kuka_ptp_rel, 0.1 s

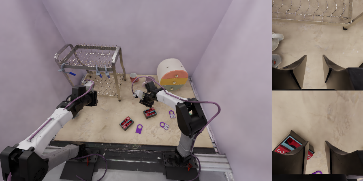R joints 26 107 74 -31 -11 -48, 375 -112 63, 30 36 -88, 94 -27 21, 39. L joints -7 64 48 -25 -5 -4, 318 277 167, 75 -1 -66, -1 -100 0, 38. Camera -91 -47 801, 63 4 -78, 4 -100 -1

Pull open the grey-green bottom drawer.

R: PTP_REL {A1 -1.68, A2 -0.70, A3 -1.46, A4 2.56, A5 -0.38, A6 1.07}
R: GRIP(39.2)
L: GRIP(37.6)
